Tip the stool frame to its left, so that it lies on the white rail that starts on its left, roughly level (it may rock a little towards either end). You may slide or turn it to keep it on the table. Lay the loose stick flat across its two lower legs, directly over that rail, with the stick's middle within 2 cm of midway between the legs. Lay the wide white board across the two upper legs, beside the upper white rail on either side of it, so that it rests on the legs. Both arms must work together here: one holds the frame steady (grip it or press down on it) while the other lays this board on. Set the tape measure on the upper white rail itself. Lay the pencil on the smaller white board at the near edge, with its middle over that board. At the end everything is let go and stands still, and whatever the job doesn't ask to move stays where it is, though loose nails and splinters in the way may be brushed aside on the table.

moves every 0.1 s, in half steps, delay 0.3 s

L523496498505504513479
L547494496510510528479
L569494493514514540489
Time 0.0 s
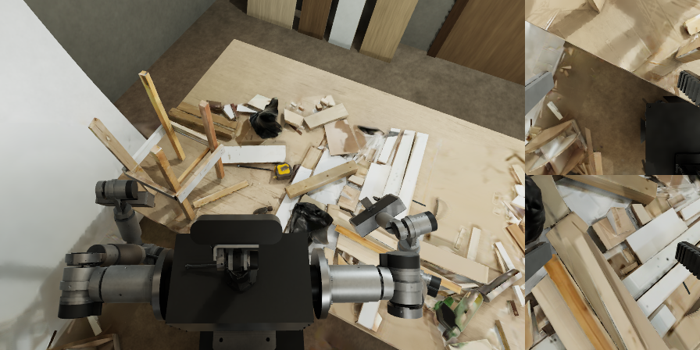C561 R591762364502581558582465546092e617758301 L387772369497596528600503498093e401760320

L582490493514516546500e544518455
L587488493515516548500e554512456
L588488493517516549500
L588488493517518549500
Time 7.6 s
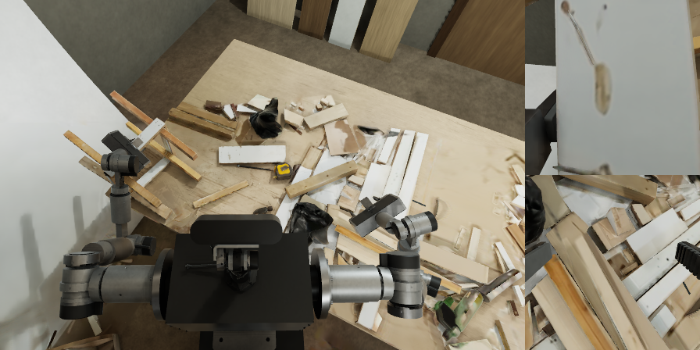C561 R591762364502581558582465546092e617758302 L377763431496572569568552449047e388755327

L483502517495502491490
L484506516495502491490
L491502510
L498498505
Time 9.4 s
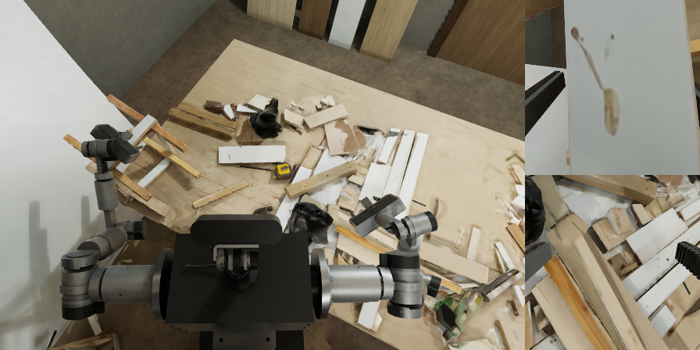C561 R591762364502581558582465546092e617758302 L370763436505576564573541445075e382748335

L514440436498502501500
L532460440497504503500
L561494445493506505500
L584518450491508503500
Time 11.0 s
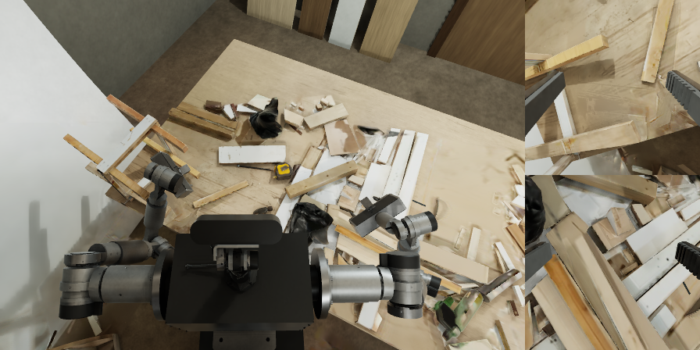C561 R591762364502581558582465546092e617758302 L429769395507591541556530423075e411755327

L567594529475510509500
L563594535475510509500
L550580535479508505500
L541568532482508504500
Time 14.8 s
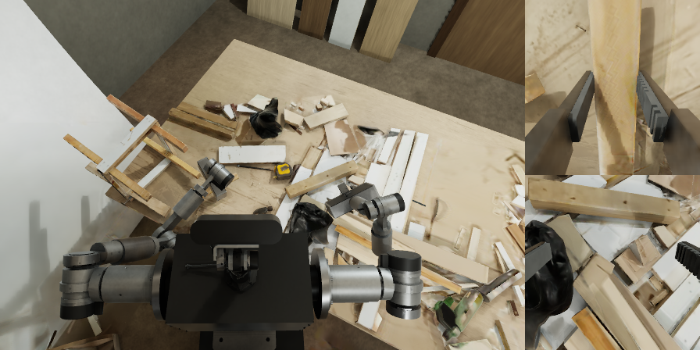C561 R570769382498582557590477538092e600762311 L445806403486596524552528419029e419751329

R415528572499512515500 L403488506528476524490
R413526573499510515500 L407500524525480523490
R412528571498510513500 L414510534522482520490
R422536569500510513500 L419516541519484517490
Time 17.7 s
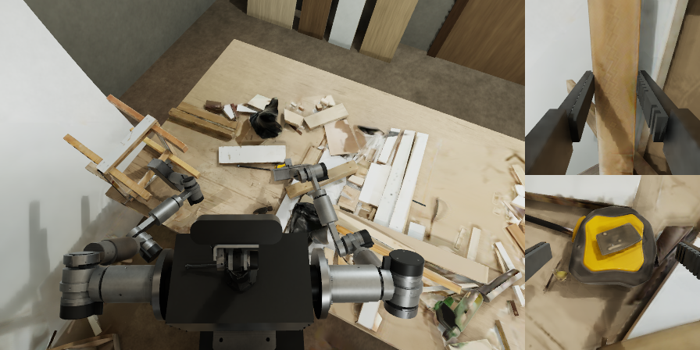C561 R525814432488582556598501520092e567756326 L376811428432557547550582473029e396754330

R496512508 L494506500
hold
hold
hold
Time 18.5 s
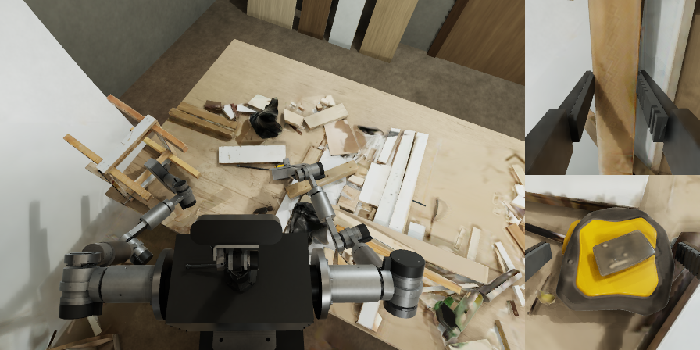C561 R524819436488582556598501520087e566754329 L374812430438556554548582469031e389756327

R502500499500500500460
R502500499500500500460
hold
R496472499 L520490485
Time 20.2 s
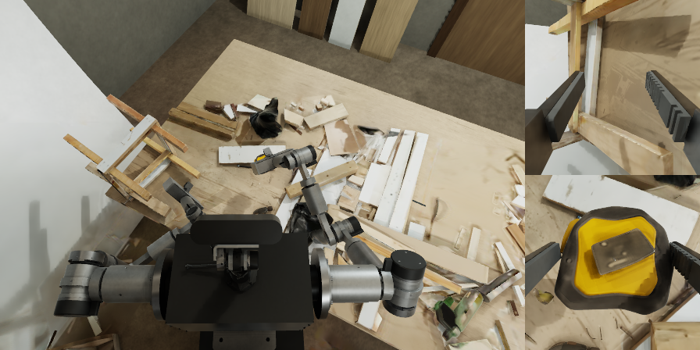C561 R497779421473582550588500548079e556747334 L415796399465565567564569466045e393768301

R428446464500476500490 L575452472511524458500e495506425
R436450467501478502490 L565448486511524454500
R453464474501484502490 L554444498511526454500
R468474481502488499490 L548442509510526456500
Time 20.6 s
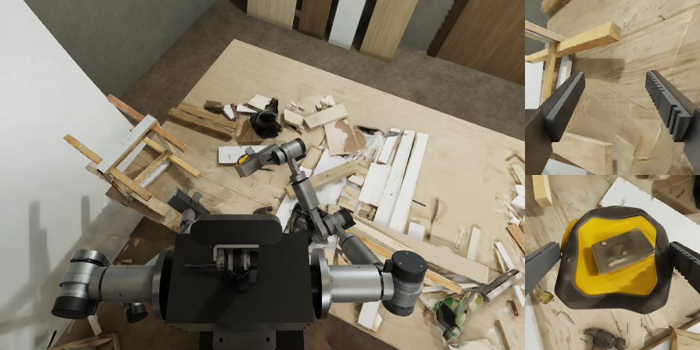C561 R482768414464582544578500562079e550742336 L431789390491566574574555460045e392770290

R484486491500494500490e478492493 L548442509510526456500e450492484
R495494498e482498489 L548442509512524456500e446490485
L547442507511524454500
L546440510512524456500
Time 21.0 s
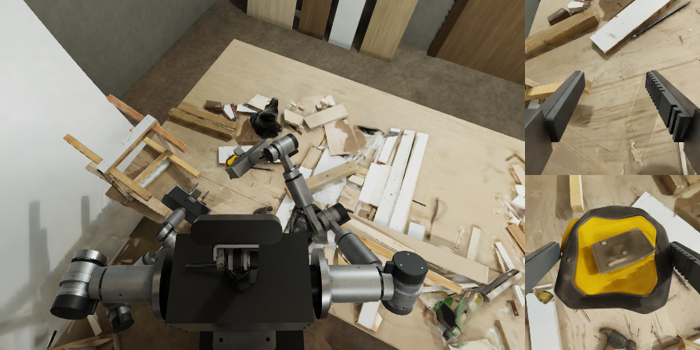C561 R473761409459582541571500571079e546738338 L443776390527556578580532449045e382769284

L541448509510522461500
L536454506509520465500
L525464506506514475500
Re488502489 L518476504505510483500
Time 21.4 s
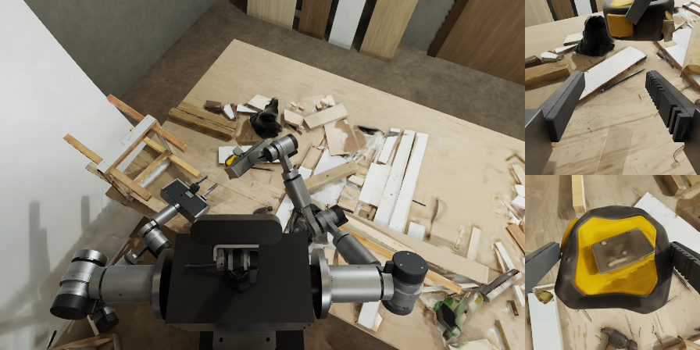C561 R473761409459582540571500571079e544737336 L454764391557536574577510436045e369766283

Re488500489 L509488501504506492500
hold
hold
hold
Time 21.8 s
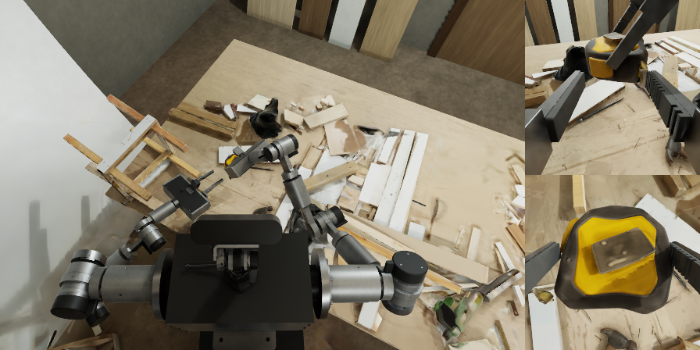C561 R473761409459582540570500571079e543737336 L459758392569521569571500429046e362763286

hold
L506502506500500500540
L510504511500500500540
L520506521500500500535
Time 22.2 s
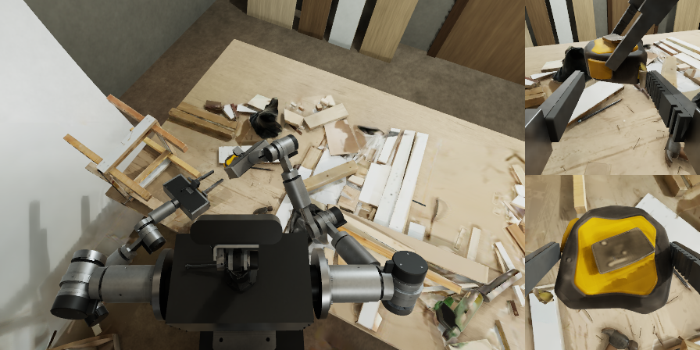C561 R472761408459582540570501571079e542738335 L459758392569522569571501429046e362763286

L528508526500500500522
L540508537500498500509
L550510546
L551510548
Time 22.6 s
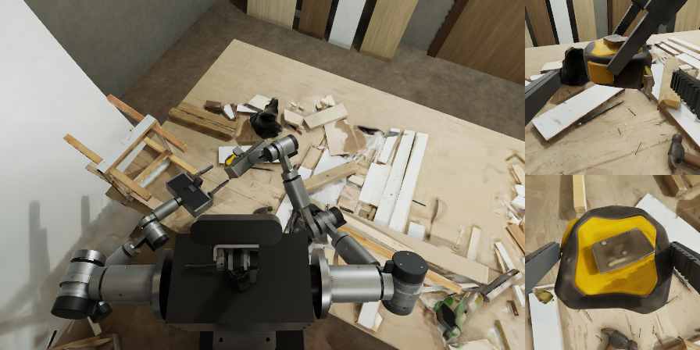C561 R472761408459582540570500571079e542738335 L462759396569521569571501429087e365764290

L547510545
L538506536
L526504525
L513500514
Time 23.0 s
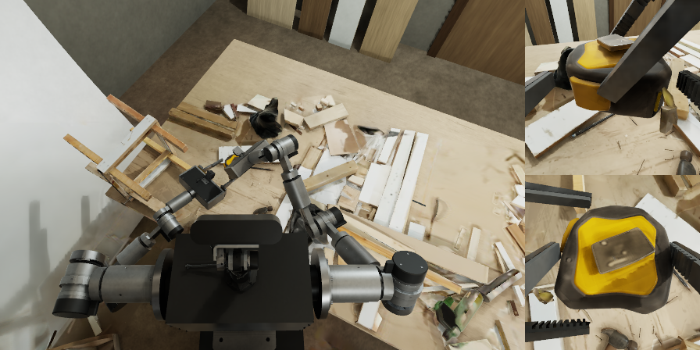C561 R472761408459582540570500571079e542738335 L473762406568522570571500430091e375766298

L503498503
hold
hold
L500500500500500500460
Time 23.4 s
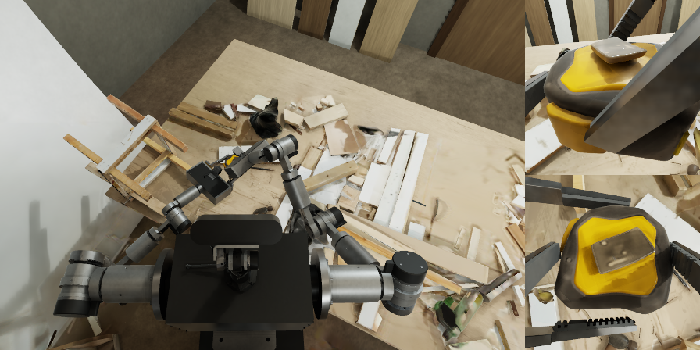C561 R472761408459582540570500571079e542738335 L476763409568522570571500430091e380766301

L500500500499500498460
L500502500500500500460
L500500500500500500460
L500500500500500500460
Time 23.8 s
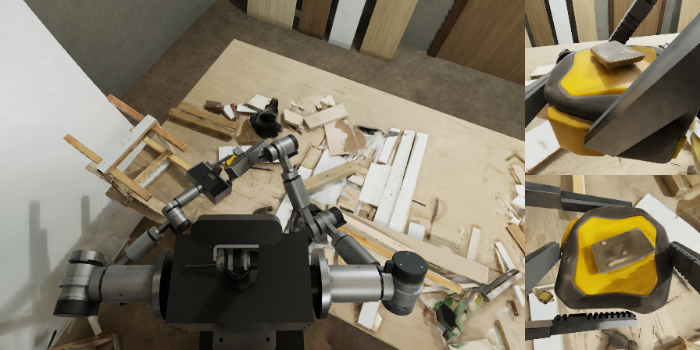C561 R472761408459582540570500571079e542738335 L476763409568522570571500430079e380766302

L500500500500500500460
hold
hold
hold
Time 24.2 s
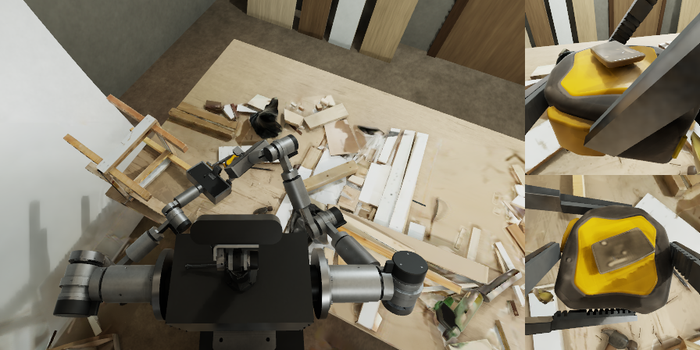C561 R472761408459582540570500571079e542738335 L476763409568522570571500430076e380766302

hold
R501500502502500499515
R500502500502500499515
R500502500500500500512
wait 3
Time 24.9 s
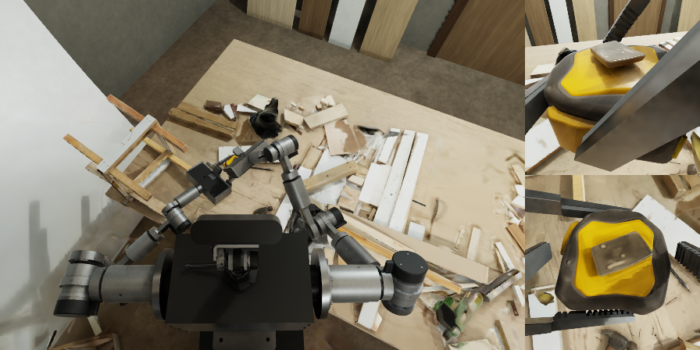C561 R472761409459581541570500571092e542738335 L476763409568522570571500430076e380766301

R514472487
R527446474
R532436470
R536434469
R537460485501504502500 L472482505499494498490
R539488501499510504500e502514489 L444464509499486498490
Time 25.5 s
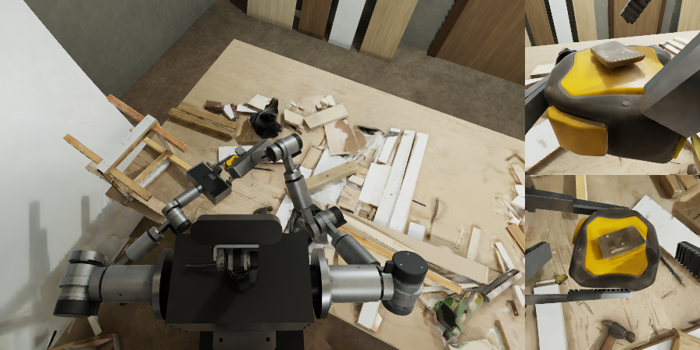C561 R476753405459582541570500571092e542737336 L476763409568522570571500430076e380766301

R551526525501518510500e516540473 L422450512499480498490
R563556546503522514500 L405440514501478497490
R572574555503526516500 L400440516501476497490
R575578557501528516500 L399446514501476497490
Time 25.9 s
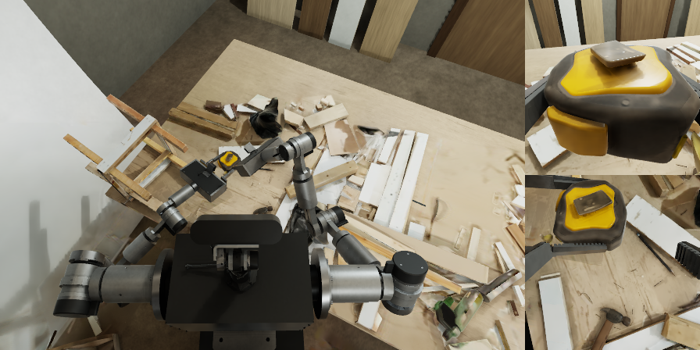C561 R484747403458580544574501568092e544738336 L468757411564521574576500435076e379766299

R575582558501528516500 L393448516501474497490
R574582559503528516500 L390454517501472497490
R565588560503526514500 L387462516501472497490
R556596559501524515500 L384470515501472496490
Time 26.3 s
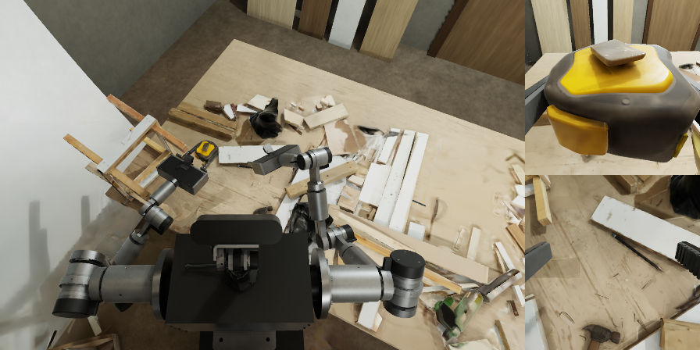C561 R499761415459574553585509552092e553750327 L447744414550519585586498449076e378767295

R546598560502520512500 L383480515501472496490
R540600560501518510500 L383486515501472497490
R536602560502518512500 L381494516501472497490
R536602560502518512500 L381500516501472496490
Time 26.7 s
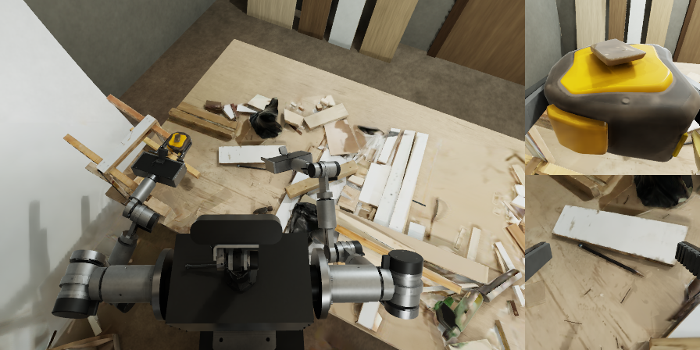C561 R511780429462568563591518536092e559757320 L422736418532517593595496468076e378767292

R533592552501516510500 L383504515499472496490
R530580549503514508500 L382504514499472498490
R521558537502510506500 L386504514501472497490e515502499
R516540526499508504500 L391504515501474497490e519502506
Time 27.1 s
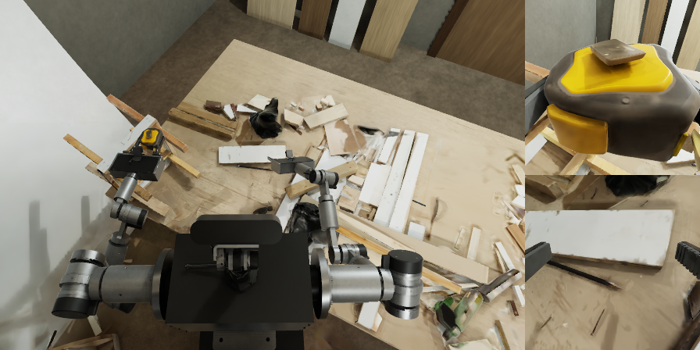C561 R519801441465564568594526524092e563758320 L397736421512516598599493489076e377767290

R507520514 L419516511501480497490
R504504505 L440526510501486497490
L468534507499492498490
L489536504
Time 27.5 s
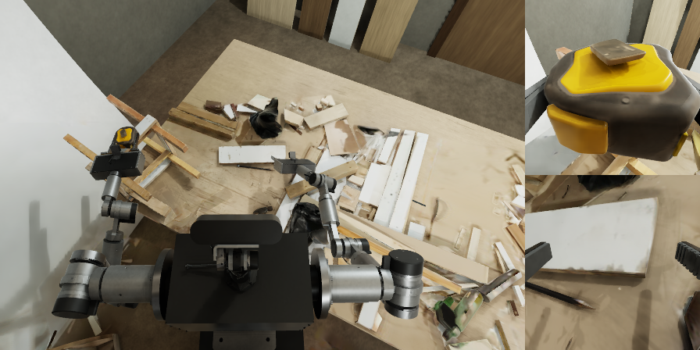C561 R523813448467562571594529518092e565756324 L373738424493516598599491509076e379767289

L499534503
L501532502
L503518501
L500506500
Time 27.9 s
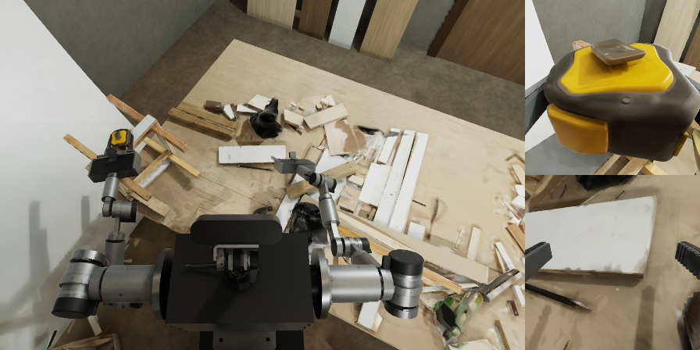C561 R523813448467563571594529518092e565756324 L368745425488516598599490514076e383768288

hold
hold
hold
hold
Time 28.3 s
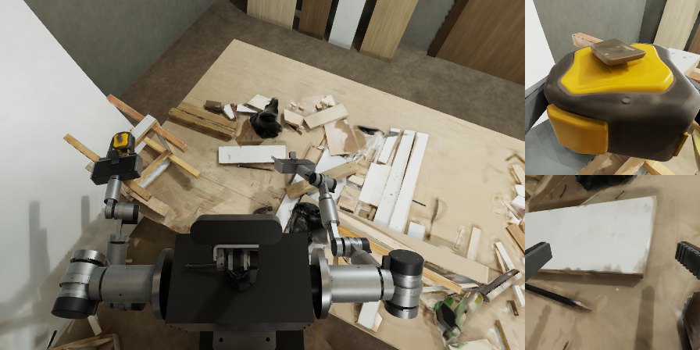C561 R523813449467563571594529518092e565756324 L368748425488516598599490514076e384768286

L500500500500500500516
L500500500500500500516
L500500500500500500513
hold
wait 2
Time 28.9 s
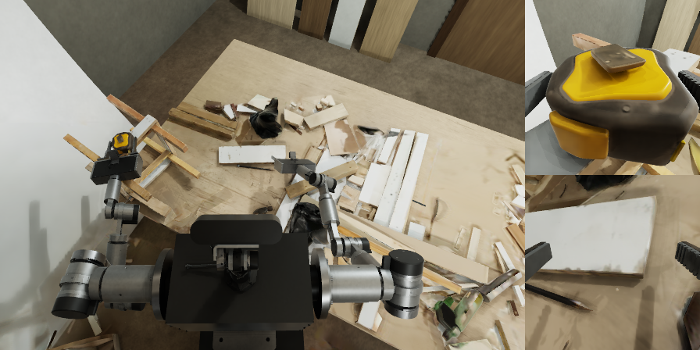C561 R523813449467563571594529518092e565756324 L368747425488516598599490514091e384768286

hold
L505488471
L507476440
L512476424
L513474417
L528486435499500509500
L543502453496502518500
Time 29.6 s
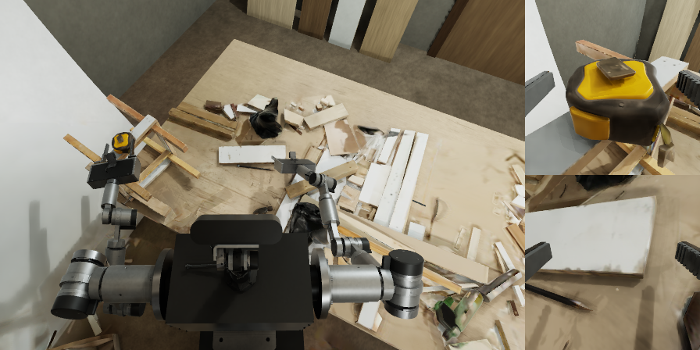C561 R523813449467563571594529518092e565756324 L369742418488514598599490514091e384768281

L573524472492504532500
L595540488490504544500
L606550499487506547500
L607550503487508549500
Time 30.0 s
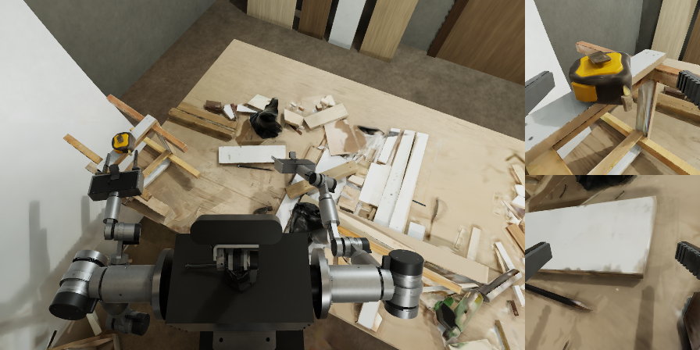C561 R523813449467563571594529518092e565756324 L377740405487515598599501513091e391768270

L601562518485510550500
L595570528484512550500
L582574541480516547500
L573578553478518546500e481514566
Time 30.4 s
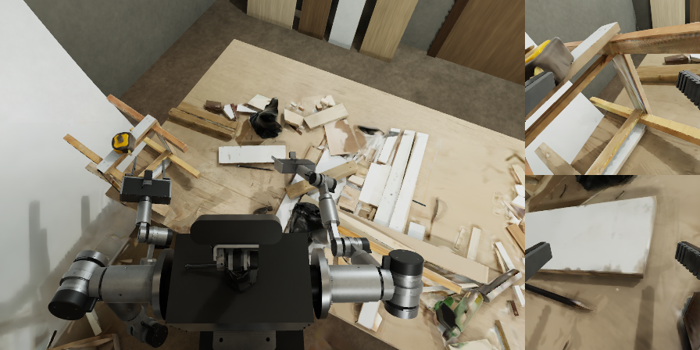C561 R523813449467563571594529518092e565756324 L399752406486520597593538505091e407767267

L567580559477518544500
L563580561478520541500
L562580563478520541500
L562580561478518541500
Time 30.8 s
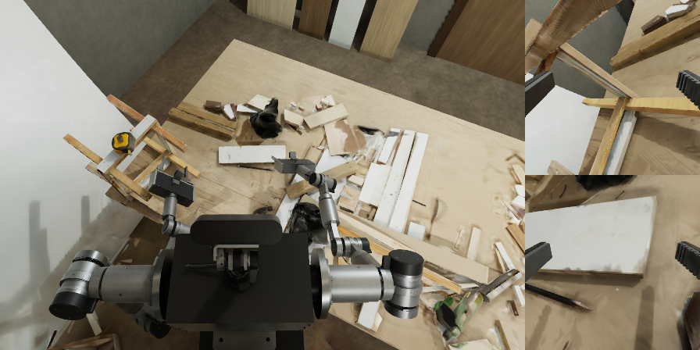C561 R523813449467563571594529518092e565756324 L416770415489531594573567487091e409768276

L562580563477518542500
L563578565477520542500
L560572564480520539500
L558572562480520539500
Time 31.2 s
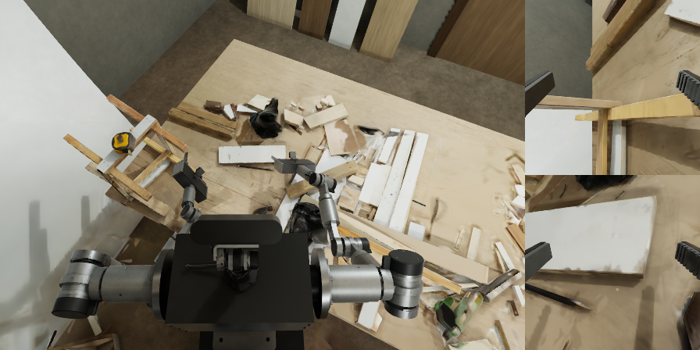C561 R523813449467563571594529518092e565756324 L429789427490544589545582464091e409767294

L539548569486524528500
L523526579491528518500
L504512566496524508500
L497500552499518503500
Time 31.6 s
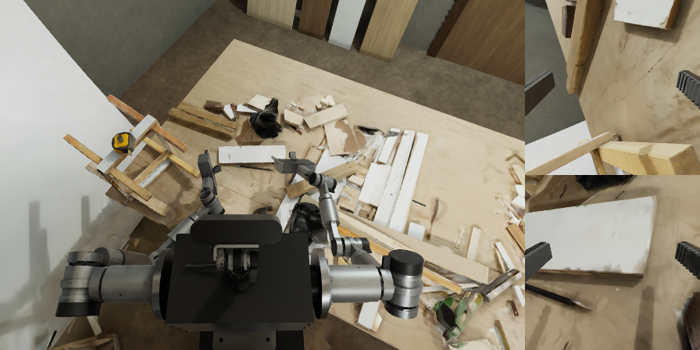C561 R523813449467563571594529518092e565756324 L442805440490555583514583446091e413761314

L495498527500508500500
L498500507
hold
hold
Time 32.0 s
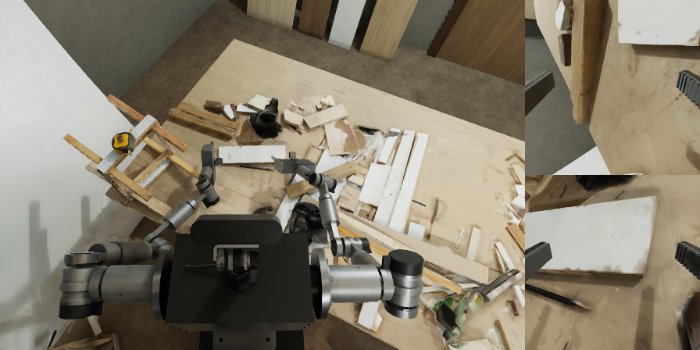C561 R523813449467563571594529518092e565756324 L443808452499557582500582443091e410755326

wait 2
R493512511 L501512510
R488524521 L503524522
R486526526 L505526526501502502500
R485524524503500501500 L507522527
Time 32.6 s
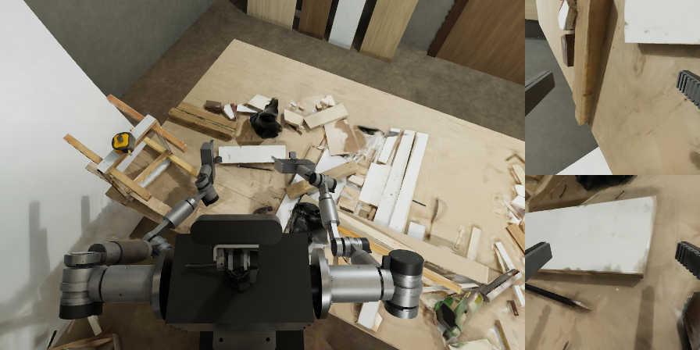C561 R523814449467563571594529518092e565755325 L443808453499557582500582443091e410754328

R482514515503498503500 L512514517501504502500
R479506507 L520504508
R479502501501498502500 L522502503502504499500
R478500499 L522500501
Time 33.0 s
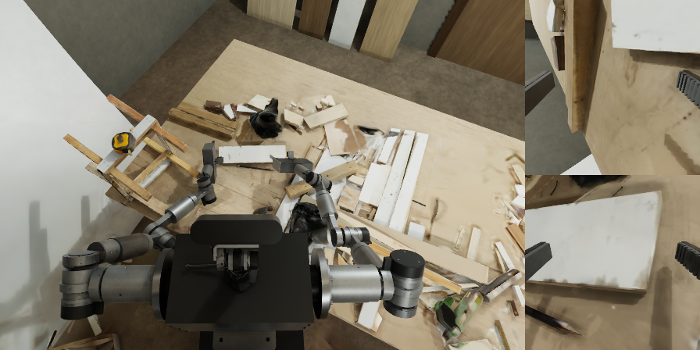C561 R521819454467562571594529518092e565751332 L444815458500558582499582442091e412750333

R487502500 L511500500
R496500499 L506498500
L504498501
hold
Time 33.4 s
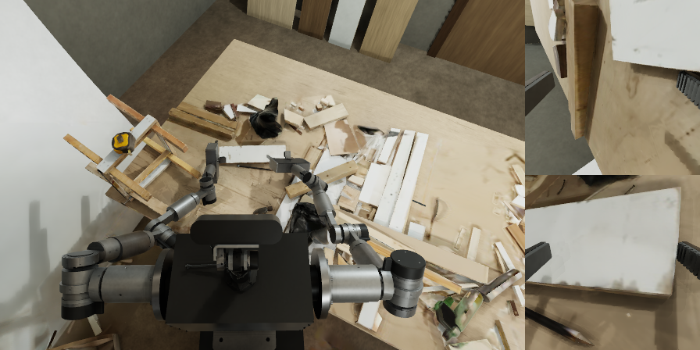C561 R518820454466561572594530519093e563749334 L447815458501557582497582443091e413748335

L504500501
L504500501
L504500499
L504500499
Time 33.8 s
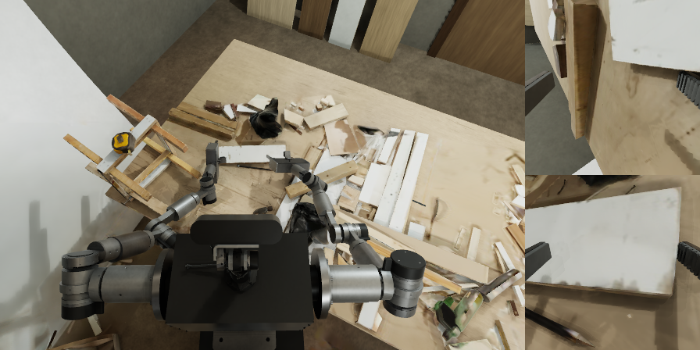C561 R517820454466561572594529519094e563749334 L447815458500557582496582443091e414747335

R498500501 L512498492499502498500
R501500504 L520496485
R512498515508502504500 L532498464492504496500
R519498525513504506500 L542496445487508498500
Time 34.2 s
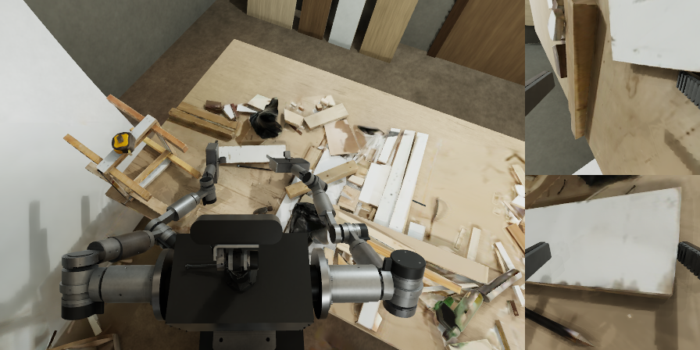C561 R517820455466561572594529519094e563749334 L447815458500557582496582443091e414748335

R519500519507506508500 L548504430484510497500
R515498514503506508500 L551506423482510498500
R509500501499502503500 L546506420488510496500
R501500491494500500500 L544502419494510496500
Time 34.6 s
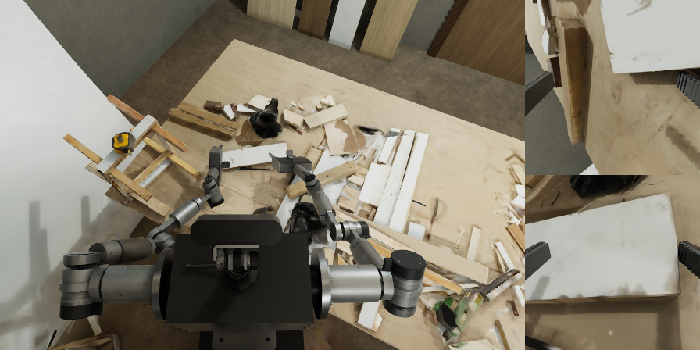C561 R522820459467555576594530519094e564748335 L454815447505564577491577437092e415754327

R495504479490498495500 L534502420499508496500
R491504474487496492500 L526502423499508498500
R485506463489494493500 L517500426499508498500
R482506455492494494500 L509502427499508498500
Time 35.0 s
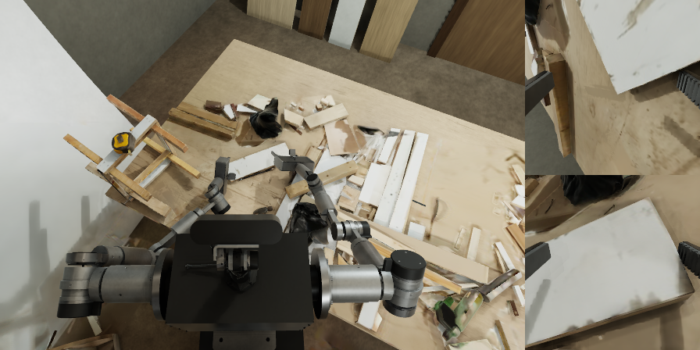C561 R523819458467557575593531517094e565748335 L462815433510568573487573433092e414760317

R472508450492494496500 L493504432499510498500
R463506449493492498500 L483500440499510498500e444520456
R446504460496490501500 L468502445499508498500
R433502472498490501500 L459502449499506498500
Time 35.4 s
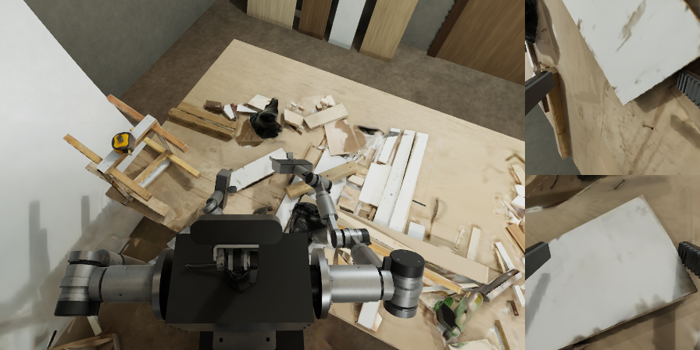C561 R520819451467563570594528519094e564752330 L464815418515568572482573434092e410765305

R421500474501488502500 L448502453
R416500472501486504500 L440502455
R415500470501486504500 L436502457
R410500468501486502500 L430500457
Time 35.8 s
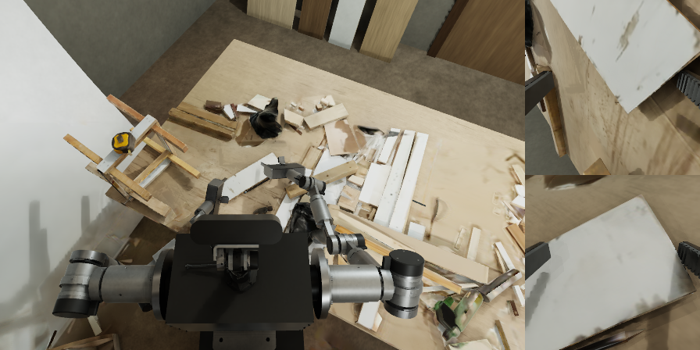C561 R509819444463564567593527525094e560754326 L456815407519568571479573435092e398769296

R412498465501486502500 L429502455
R413498463501486504500 L429502455
R418500459501486504500 L432500452500498500500
R419500456499488503500 L438500450
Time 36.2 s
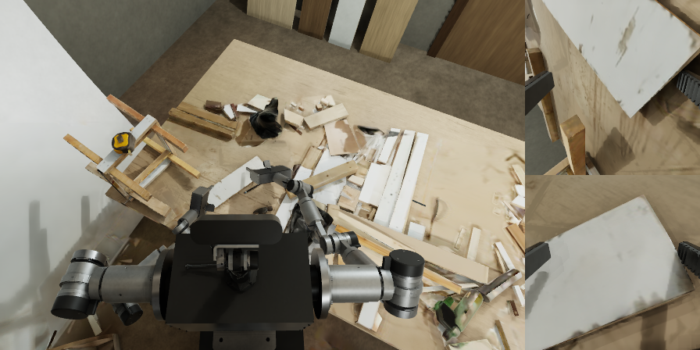C561 R489819437454563563589528537094e554752325 L440815396519568571479573435092e383769284

R426500452499488503500 L444502443
R429500448499486503500 L448500442
R435500446498488501500 L452500441499498498500
R438500443498488501500 L455500437
